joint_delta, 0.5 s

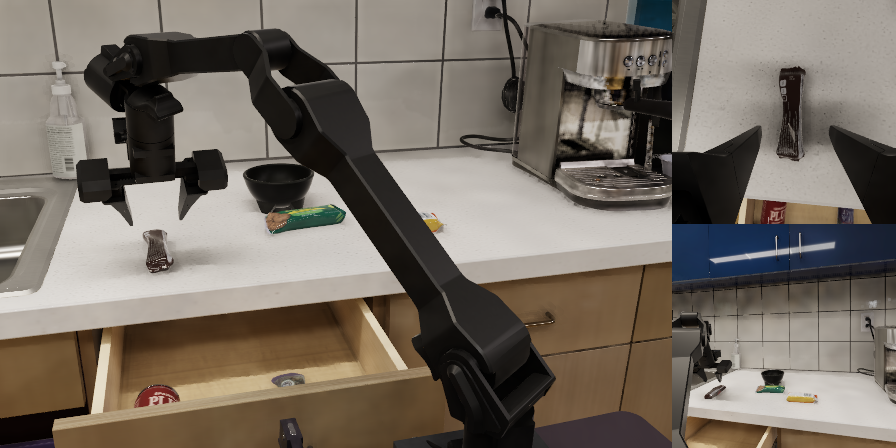R joints 34 137 131 -62 11 26, 475 281 260, 41 4 -91, 10 -100 0, 63. Camera -437 253 572, 91 -23 -35, -24 -97 0

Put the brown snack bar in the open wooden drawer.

R495544499548502507501
